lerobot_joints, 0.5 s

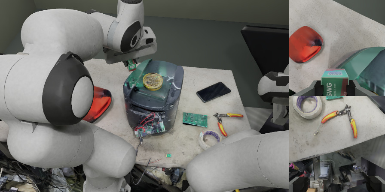R joints 36 -27 -79 -151 -41 138 -42, 324 -442 181, 0 0 -100, 98 -20 0, 77. L joints -20 -28 12 -151 12 127 1, 394 145 315, 8 5 -100, 47 -89 -1, 25. Camera -315 5 971, 64 8 -77, 12 -99 0
{"right_j1.pos": 36.3, "right_j2.pos": -26.6, "right_j3.pos": -79.1, "right_j4.pos": -151.3, "right_j5.pos": -41.3, "right_j6.pos": 137.8, "right_j7.pos": -42.1, "right_grip.pos": 98, "left_j1.pos": -20.3, "left_j2.pos": -27.7, "left_j3.pos": 12.5, "left_j4.pos": -150.9, "left_j5.pos": 11.6, "left_j6.pos": 127.2, "left_j7.pos": 1.4, "left_grip.pos": 32}

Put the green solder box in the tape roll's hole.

{"right_j1.pos": 36.3, "right_j2.pos": -26.6, "right_j3.pos": -79.1, "right_j4.pos": -151.3, "right_j5.pos": -41.3, "right_j6.pos": 137.8, "right_j7.pos": -42.1, "right_grip.pos": 100, "left_j1.pos": -24.4, "left_j2.pos": -26.9, "left_j3.pos": 5.2, "left_j4.pos": -150.2, "left_j5.pos": 8.1, "left_j6.pos": 126.5, "left_j7.pos": -8.8, "left_grip.pos": 28}
